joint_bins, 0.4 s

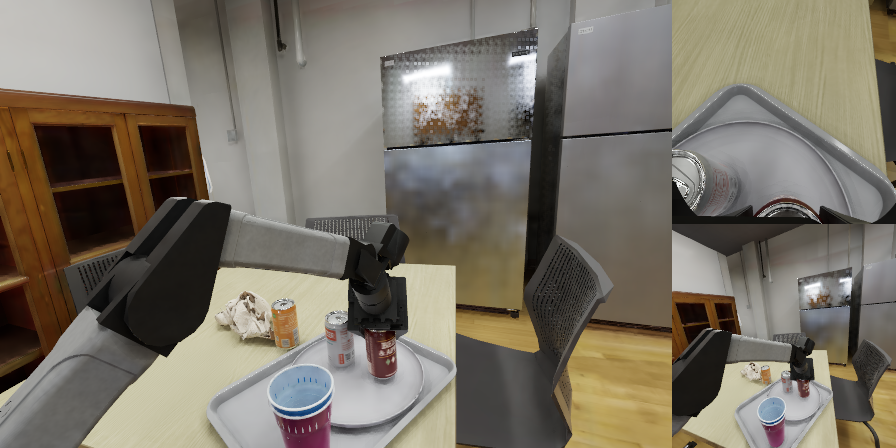R joints -31 142 119 -26 -23 -25, 541 -273 89, 71 1 -70, 4 -100 2, 55. Camera -31 -349 452, 94 24 -23, 23 -97 -8

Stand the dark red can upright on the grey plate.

128 128 127 129 128 128 153
